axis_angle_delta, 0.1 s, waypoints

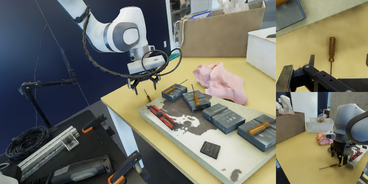R 576 116 54, -2 1 -100, -93 38 2, 87. Camera 294 -361 377, 39 78 -49, 81 -55 -22

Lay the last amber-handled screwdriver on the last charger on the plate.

position: 1.1 0.3 -1.3; rotation: -0.42 -0.71 -0.57 1.3; gripper: 8.7
